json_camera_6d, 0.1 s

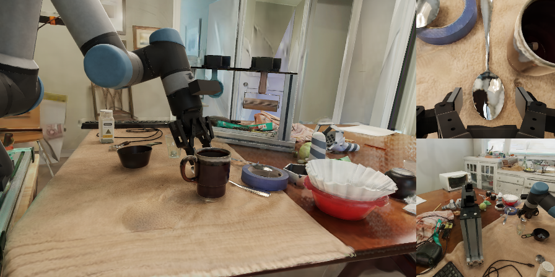R -16 40 615, 29 96 -3, -52 14 -84, 58. Camera 245, 5 -97 -24
{"arm": {"position": [-0.016, 0.040, 0.615], "rotation": [0.801, -0.261, -0.538, -0.521, 0.137, -0.843], "gripper": 0.058}}

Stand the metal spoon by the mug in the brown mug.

{"arm": {"position": [-0.014, 0.063, 0.618], "rotation": [0.802, -0.259, -0.538, -0.520, 0.137, -0.843], "gripper": 0.058}}
